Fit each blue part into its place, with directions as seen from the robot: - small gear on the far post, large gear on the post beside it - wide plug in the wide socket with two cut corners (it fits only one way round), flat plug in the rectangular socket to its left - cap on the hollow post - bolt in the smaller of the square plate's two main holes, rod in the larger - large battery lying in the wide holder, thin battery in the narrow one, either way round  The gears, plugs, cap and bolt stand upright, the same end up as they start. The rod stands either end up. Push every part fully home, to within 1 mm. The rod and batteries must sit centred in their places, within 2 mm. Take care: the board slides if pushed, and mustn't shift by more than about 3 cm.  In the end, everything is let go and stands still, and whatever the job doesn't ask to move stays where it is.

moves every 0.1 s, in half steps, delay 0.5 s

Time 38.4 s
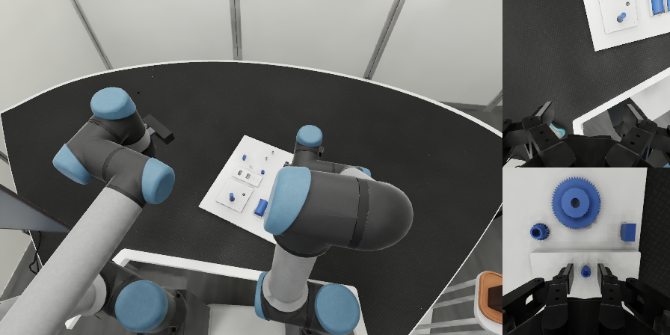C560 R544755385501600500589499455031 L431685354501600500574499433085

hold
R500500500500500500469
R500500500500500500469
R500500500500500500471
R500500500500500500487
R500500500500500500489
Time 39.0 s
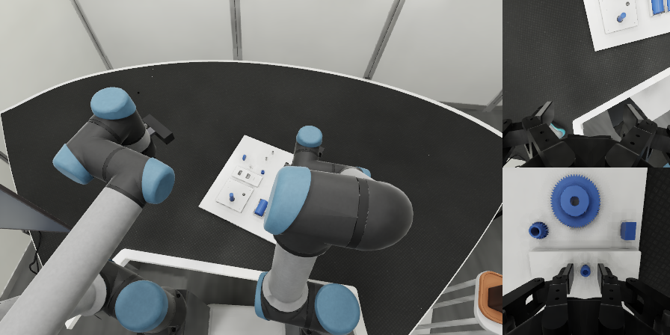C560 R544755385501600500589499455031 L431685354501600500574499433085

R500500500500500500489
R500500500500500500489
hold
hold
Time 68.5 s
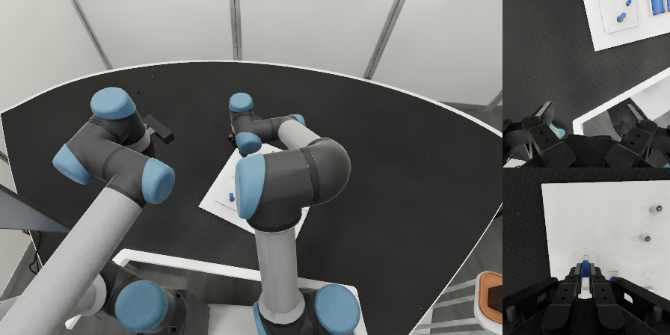C560 R491752417500600500588500453009 L431685354501600500574499433085

R479508408
R494502470
hold
hold
R500502496
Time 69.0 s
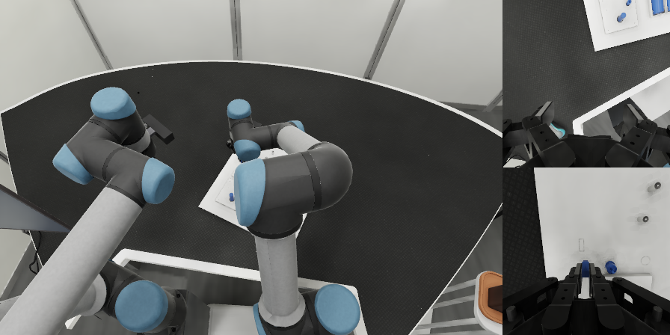C560 R488753403500600500589500455009 L431685354501600500574499433085

R500502496
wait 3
R500504498
R500508498
R500510500
R500508500
R500506498
R500504498
R500504498
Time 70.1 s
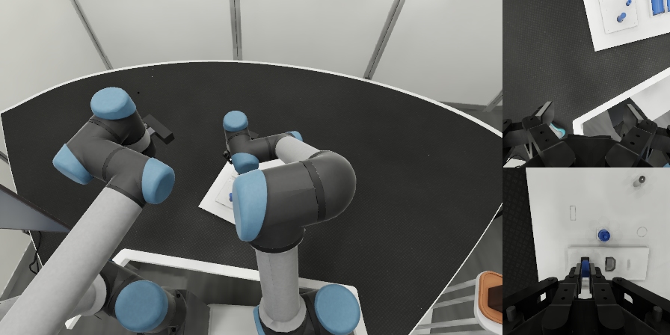C560 R487754399500600500589500455009 L431685354501600500574499433085

hold
hold
hold
R498502500
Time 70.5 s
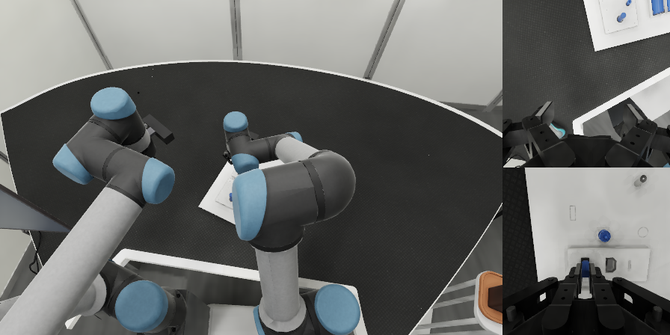C560 R487755399500600500589500455009 L431685354501600500574499433085

R498504500
R500504502
R500504502
hold
R500504502
R500506500
R500506500
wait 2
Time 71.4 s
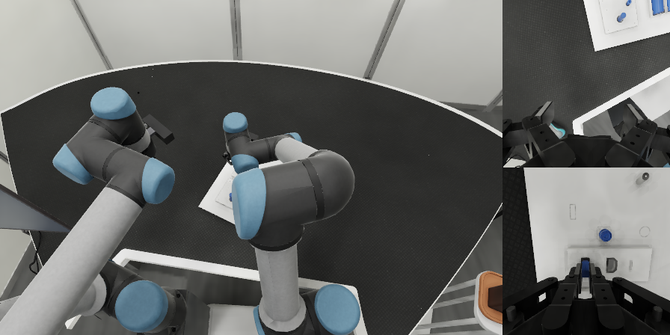C560 R487755399500600500589500455009 L431685354501600500574499433085

hold
hold
R500502500
R500506500
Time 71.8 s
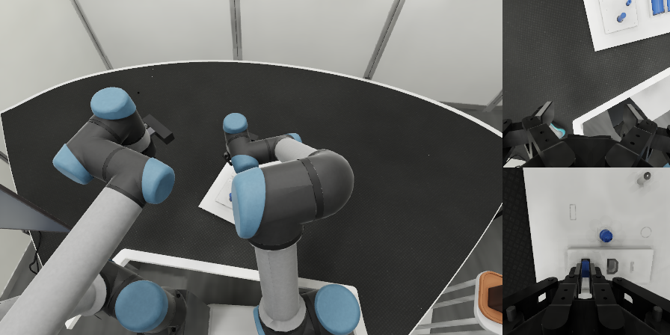C560 R487756399500600500589500455009 L431685354501600500574499433085

R502506500
R502506500
R500502500500500500525
R500502500500500500525
R500500500500500500525
R502500500500500500514
hold
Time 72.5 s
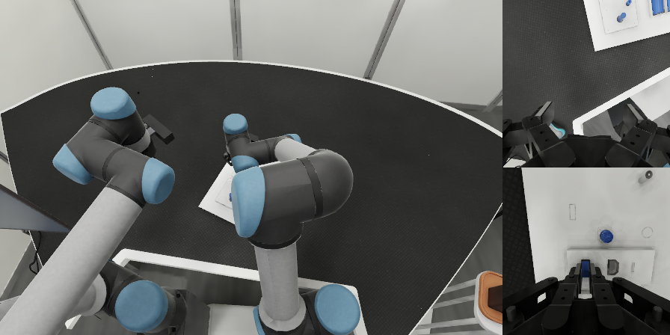C560 R487757399500600500589500455009 L431685354501600500574499433085

hold
hold
hold
hold
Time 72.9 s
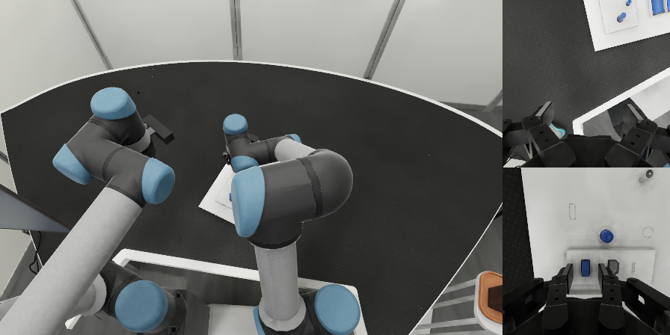C560 R487757399500600500589500455033 L431685354501600500574499433085

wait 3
R500486502
R500474502
R500464502
R498464502
R499462504
R499462504
R499462504
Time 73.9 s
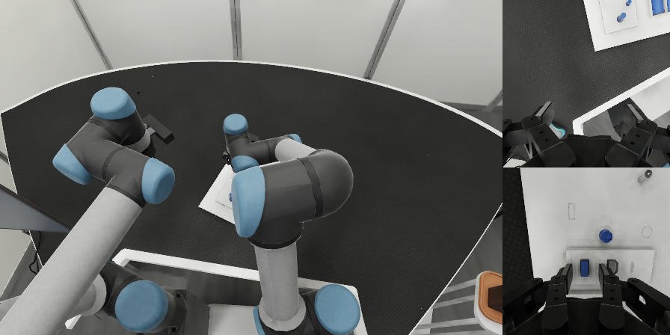C560 R487756399500600500589500455033 L431685354501600500574499433085

R499474504
R499484504
R499494504
R499494504
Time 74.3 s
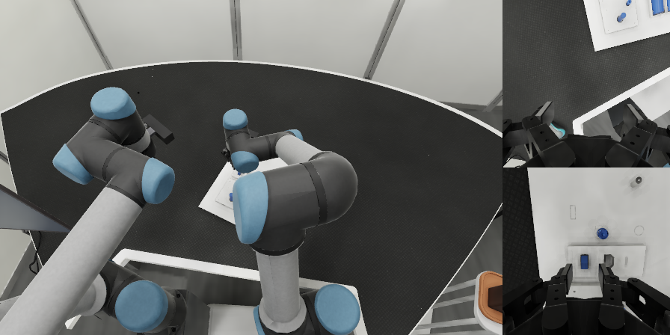C560 R487750399500600500589500455033 L431685354501600500574499433085

R499494504
R499494504
R498496502
hold
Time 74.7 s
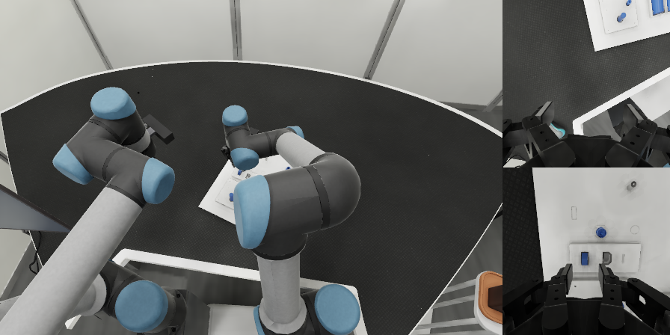C560 R487747399500600500589500455033 L431685354501600500574499433085

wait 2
R529504508
R604514523
R693528532
R749536524
R738536505
R670526491
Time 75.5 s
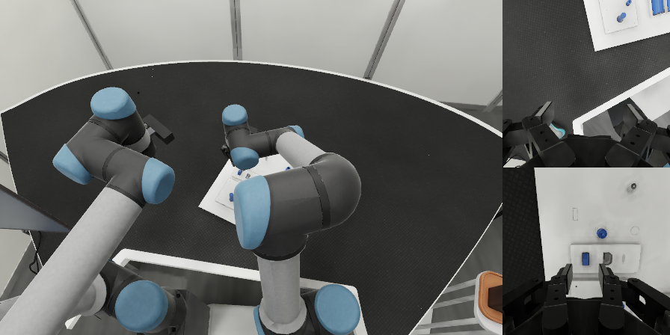C560 R487747400500600500589500455033 L431685354501600500574499433085

R581514490
R521506493
R500502496
R500502496
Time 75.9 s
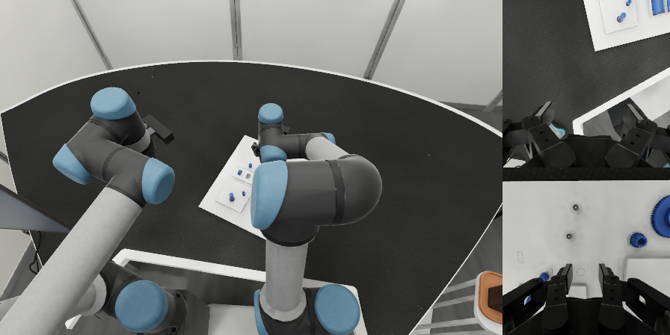C560 R526752404500600500589500455033 L431685354501600500574499433085

hold
hold
hold
hold
